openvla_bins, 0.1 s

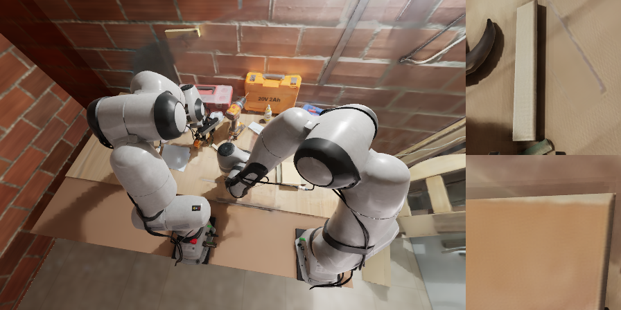R -6 155 990, 6 51 86, 36 79 -50, 87. L -142 -95 1071, 19 60 78, -71 63 -31, 41. Camera 929, -7 -51 -86

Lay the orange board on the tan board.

128 128 128 128 128 128 131 128 128 128 128 128 128 113
